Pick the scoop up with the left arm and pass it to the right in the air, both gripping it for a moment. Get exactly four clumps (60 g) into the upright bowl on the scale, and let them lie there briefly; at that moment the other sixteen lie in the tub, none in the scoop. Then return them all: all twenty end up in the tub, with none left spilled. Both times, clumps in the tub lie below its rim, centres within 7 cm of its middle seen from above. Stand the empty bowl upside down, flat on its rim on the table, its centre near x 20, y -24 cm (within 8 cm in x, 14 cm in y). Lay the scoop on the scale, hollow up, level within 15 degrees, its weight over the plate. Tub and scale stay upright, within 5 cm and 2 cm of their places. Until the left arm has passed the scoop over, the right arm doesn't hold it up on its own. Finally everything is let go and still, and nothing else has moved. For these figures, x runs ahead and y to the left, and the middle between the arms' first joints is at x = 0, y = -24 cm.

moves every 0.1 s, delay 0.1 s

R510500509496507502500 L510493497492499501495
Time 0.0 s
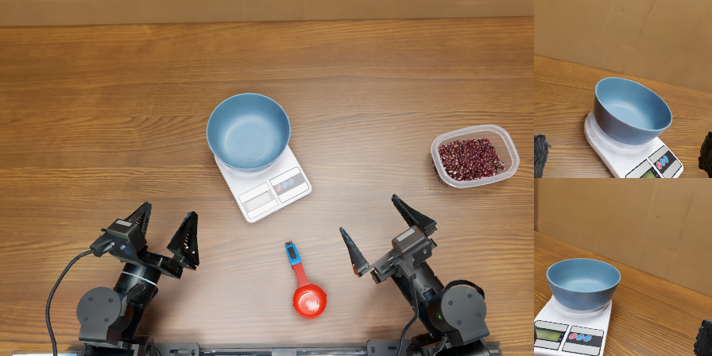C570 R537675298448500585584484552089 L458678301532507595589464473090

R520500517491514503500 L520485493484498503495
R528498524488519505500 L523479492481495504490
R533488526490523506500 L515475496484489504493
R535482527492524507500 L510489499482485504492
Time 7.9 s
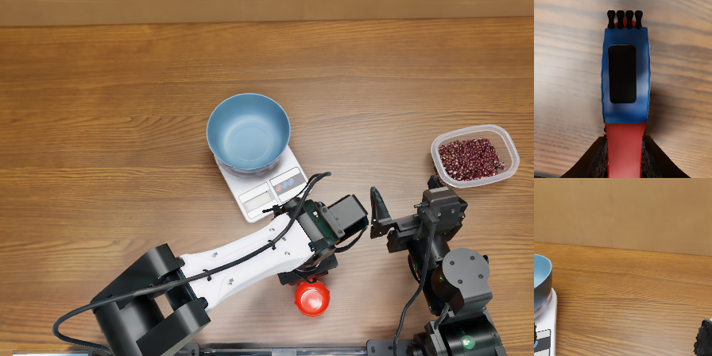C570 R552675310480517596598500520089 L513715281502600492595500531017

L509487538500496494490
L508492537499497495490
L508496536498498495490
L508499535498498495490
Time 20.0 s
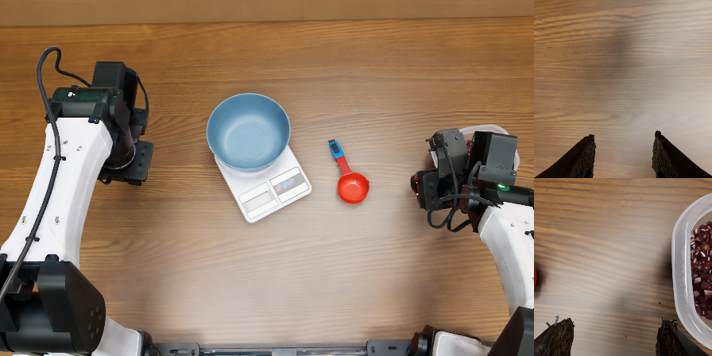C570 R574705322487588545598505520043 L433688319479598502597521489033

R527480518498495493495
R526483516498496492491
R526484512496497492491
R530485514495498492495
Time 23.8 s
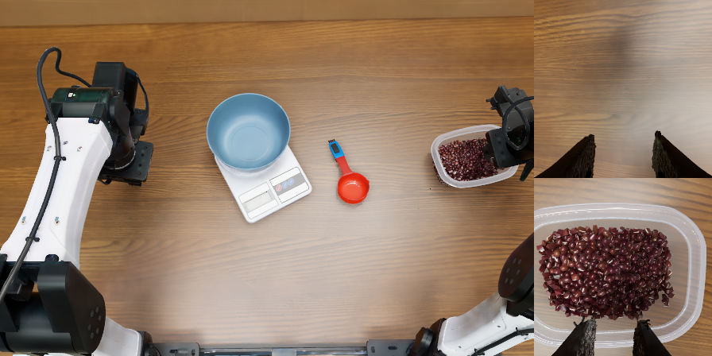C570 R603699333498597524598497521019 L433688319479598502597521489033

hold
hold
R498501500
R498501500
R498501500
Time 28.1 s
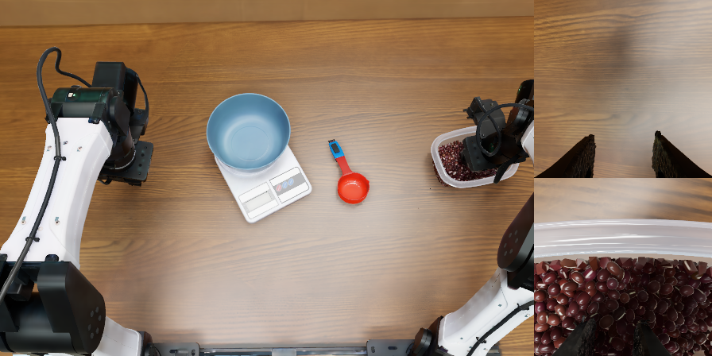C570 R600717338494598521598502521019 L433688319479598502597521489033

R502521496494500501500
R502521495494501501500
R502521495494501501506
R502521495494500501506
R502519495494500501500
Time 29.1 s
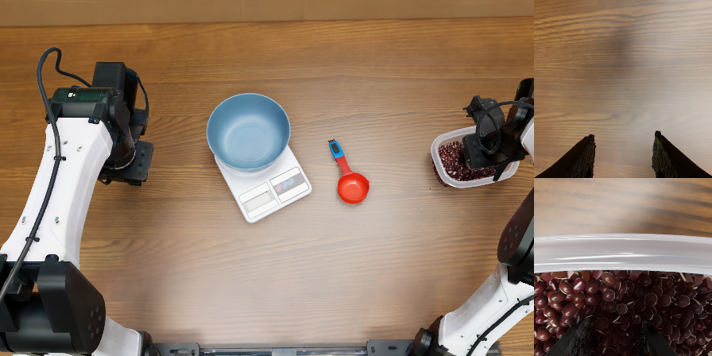C570 R601718339494598521598502521024 L433688319479598502597521489033

R500517491494500501500
R500516491494500501500
R500515491494500501500
R500515491494500501500
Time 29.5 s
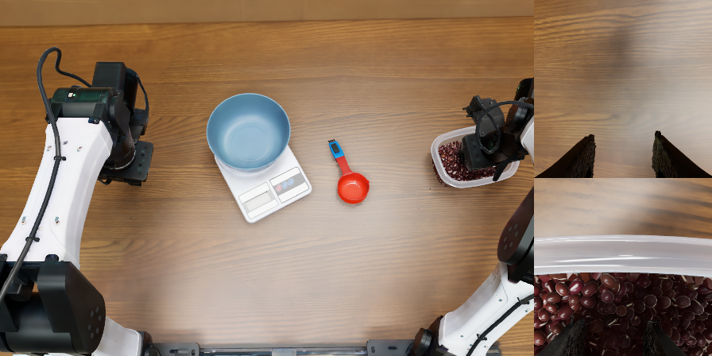C570 R601719339494598520598502521030 L433688319479598502597521489033

R500512492495500501500
R501509493496500500500
R501509494496500500482
R501510493496500500482
R503510494496501499490
R504510494496501499500
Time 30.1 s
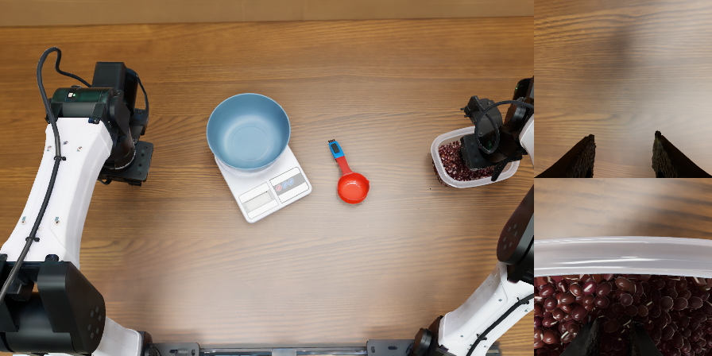C570 R599719339492598520598504522013 L433688319479598502597521489033

R504510494496501498500
R504510494496501498500
R505496497500501497500
R506482499504501496500
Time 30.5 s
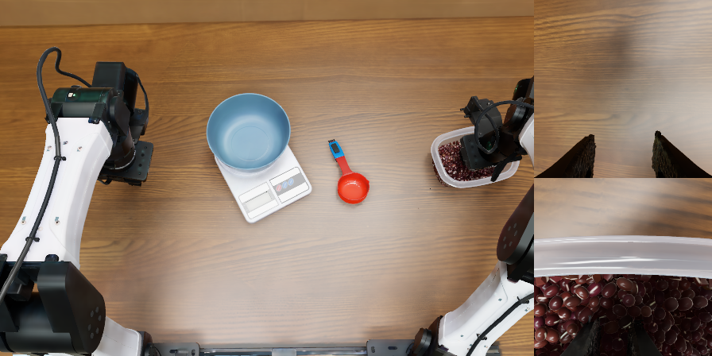C570 R599719339492598520598504522013 L433688319479598502597521489033

R506470502507500495500
R507458505510500493500
R504448504512500494500
R500440503513500495500
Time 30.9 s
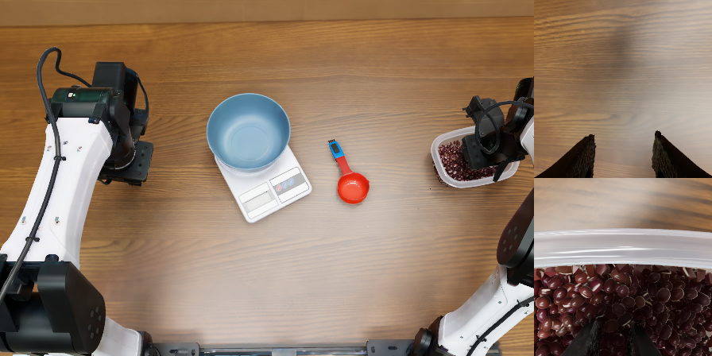C570 R601716339496598521598500521013 L433688319479598502597521489033

R491442494509499498500
R485449485505499500500
R482454481502499501500
R479455480502499502500
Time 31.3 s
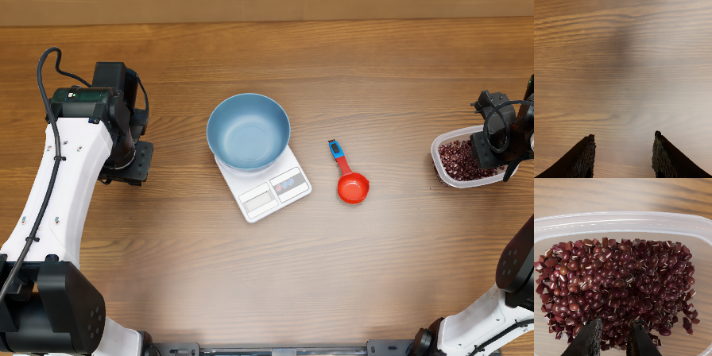C570 R600705334497598522598498521013 L433688319479598502597521489033

R483462490504499501500
R490469500507499500500
R494475504507499500500
R495477504507499500500
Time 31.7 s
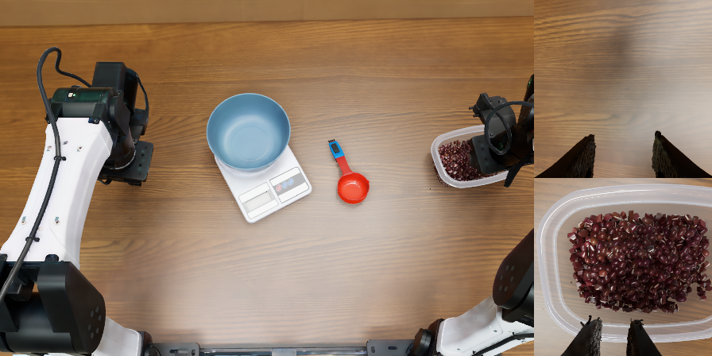C570 R596701330496598518598500521013 L433688319479598502597521489033

R495477504507499500500
R495477504507499500500
R495479504507499500500
R496484504505499500500
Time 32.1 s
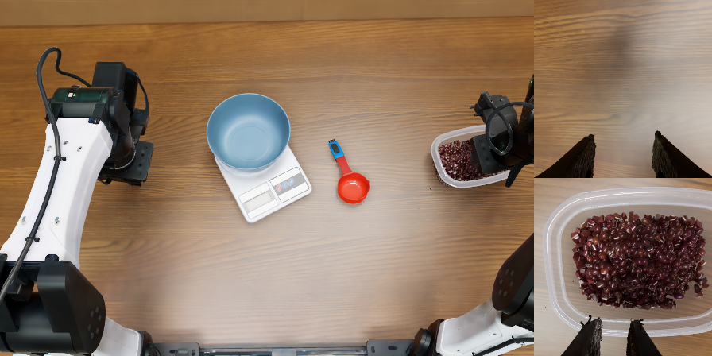C570 R596698330497598520598498521013 L433688319479598502597521489033

R497492503503500501500
R498497503
R499498503
R499498503
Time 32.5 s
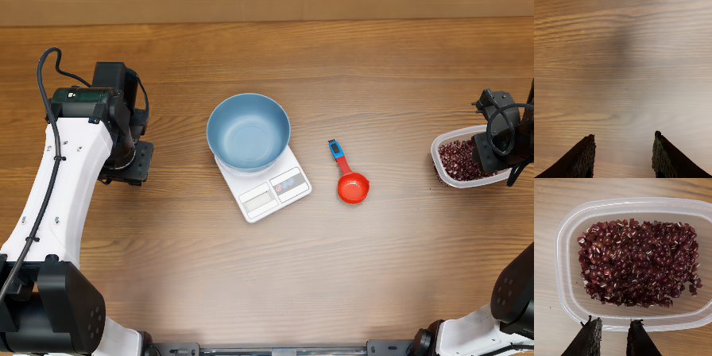C570 R595695330497597523598498521013 L433688319479598502597521489033

R500499502
hold
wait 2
R506501502500500500506
R510502503500499500506
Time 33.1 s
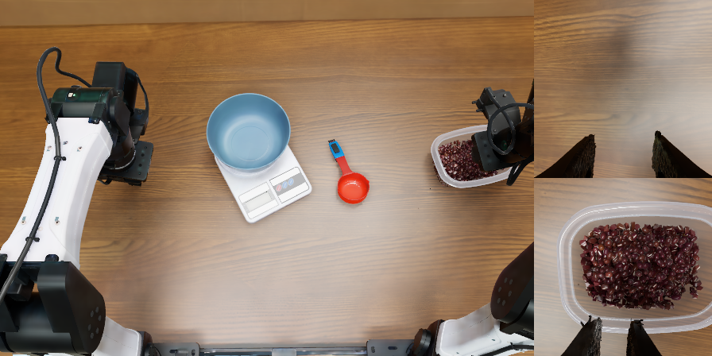C570 R595695331497597524598498521014 L433688319479598502597521489033

R512504503
R512508502
R513512500
R513514500497499501500
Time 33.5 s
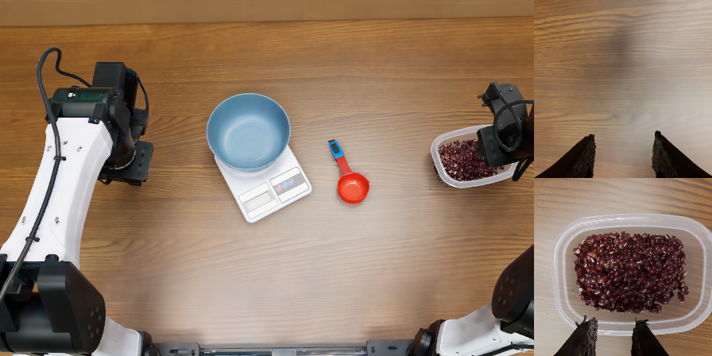C570 R597693332497596527598497522018 L433688319479598502597521489033

R512515500497499501500
R512514500497499501500
R509513500497499501500
R507512500
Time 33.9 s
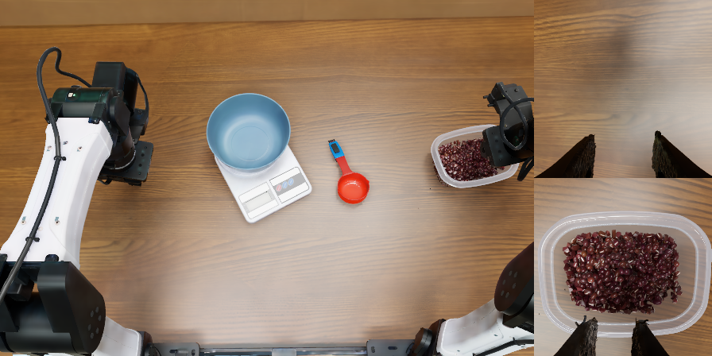C570 R600694333497596526598497522018 L433688319479598502597521489033

R505511499
R505511499
R505512498497499500500
R505512498497499500500
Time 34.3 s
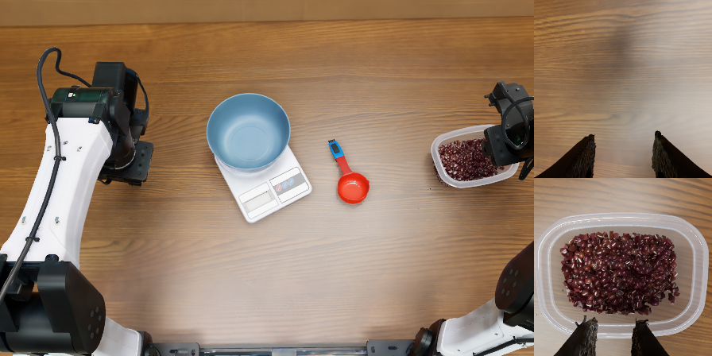C570 R600694333497596526598497522018 L433688319479598502597521489033

R503510498
R502507498
R501503499
R501502499
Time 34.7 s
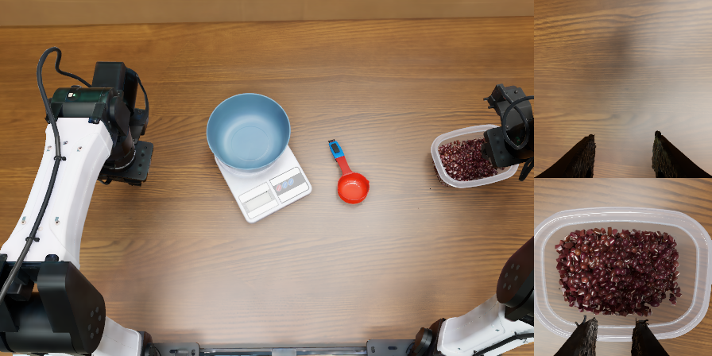C570 R601696333496597524597498523018 L433688319479598502597521489033

R501502499
R501502499
R501502499
R500502499
R500501498
R500501498
R500501498
R500501498
hold
R505505509503502499500
R511508520507504498500
R513515524507505498500
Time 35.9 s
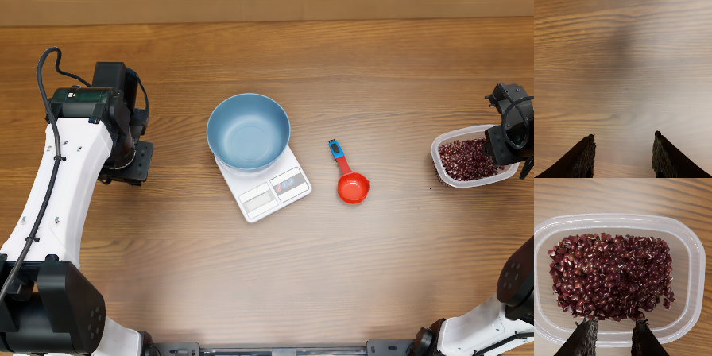C570 R602696336498596528597495523018 L433688319479598502597521489033

R512521521505506499500
R506529509498505502500
R500535499493504504500
R498539494490502505500
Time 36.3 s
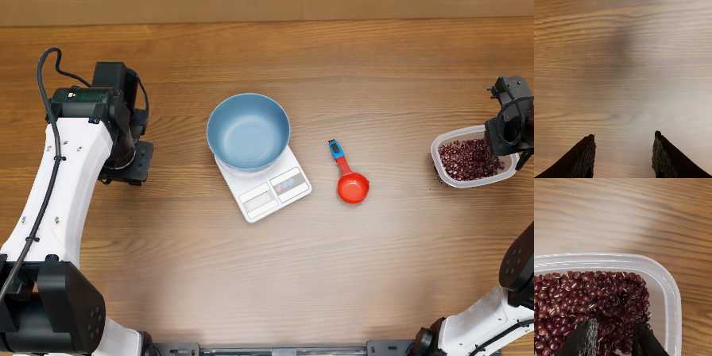C570 R606703342501594533598492519018 L433688319479598502597521489033

R497539493490502505500
R497536493491502504500
R497532493492502504500
R496530493492501504500
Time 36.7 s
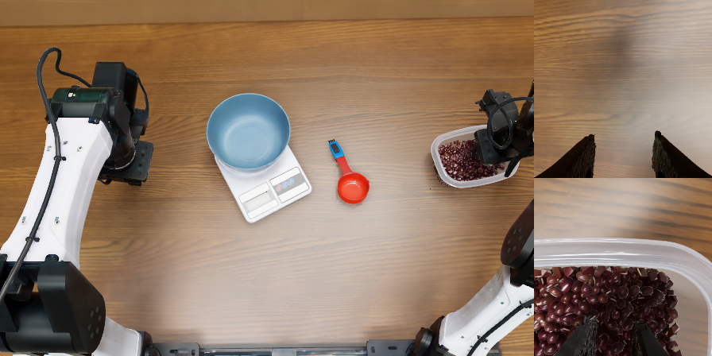C570 R605715340497597523598499519018 L433688319479598502597521489033

R496529492492501504500
R497521494494501503500
R497518494495501502500
R497517494495501502500
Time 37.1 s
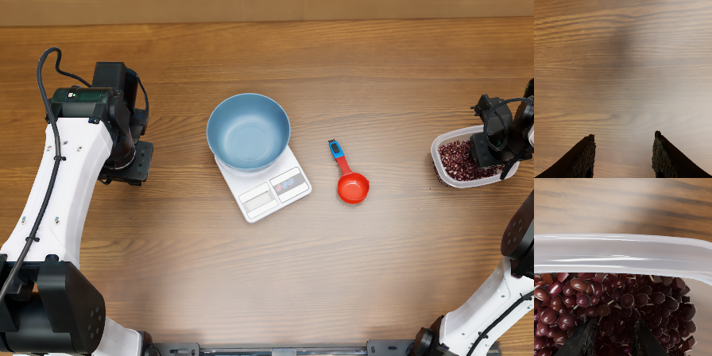C570 R605719340495598520598501519018 L433688319479598502597521489033

R497517494495501502500
R497517494495501502507
R497517494495501502507
R497517493495501502500
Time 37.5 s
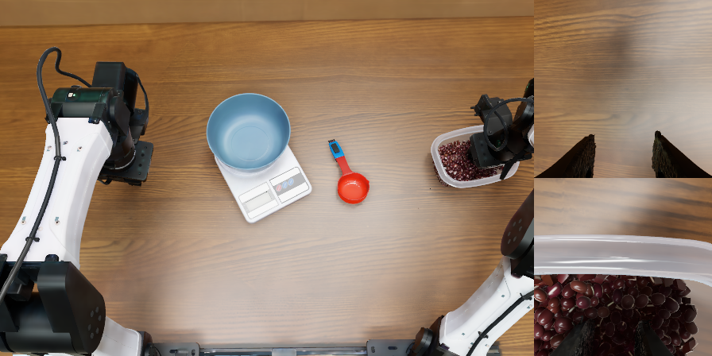C570 R605719340494598520598502519022 L433688319479598502597521489033

R498516493495502501500
R499511493495501501500
R499506493496501500500
R500506494496500500507
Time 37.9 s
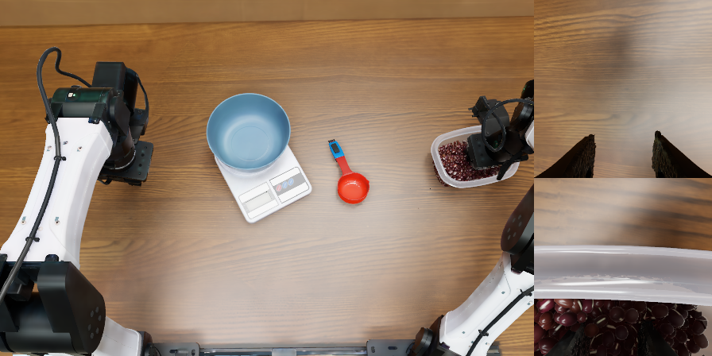C570 R604722340493598519598503518024 L433688319479598502597521489033

R500505494497500500507
R499505494497500500500
R497505493497500501500
R497505493497500501500
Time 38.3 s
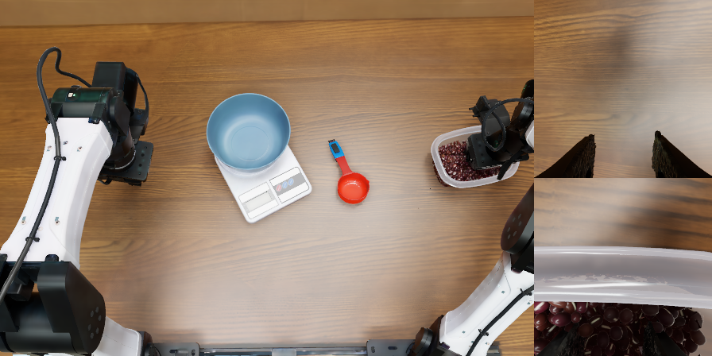C570 R605722340494598519598503518030 L433688319479598502597521489033

R497505493497500501500
R498502495
R498499495499500500500
R498499496499500500482
R498499496499500500482
R501499496499500499490
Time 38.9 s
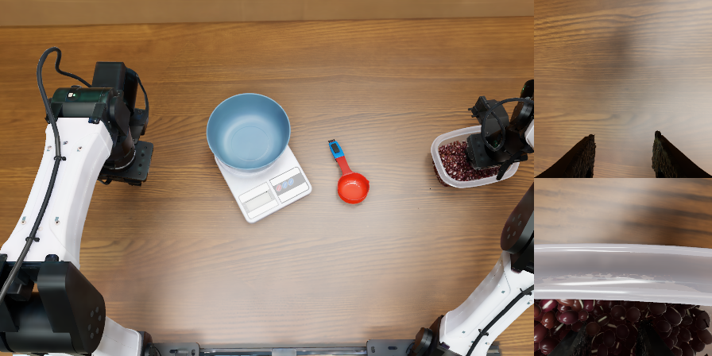C570 R604722340493598518598504518021 L433688319479598502597521489033

R502499496499500499492
R502499497500500499492
R502499497500500499492
R503485499503500497490
R504471502507500496490
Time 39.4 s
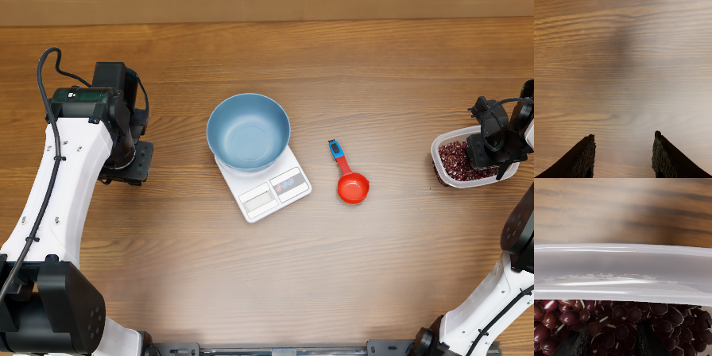C570 R604722340493598518598504518020 L433688319479598502597521489033

R506457505510500494490
R506446511514500493490
R502437511515499494490
R496432509515498496490
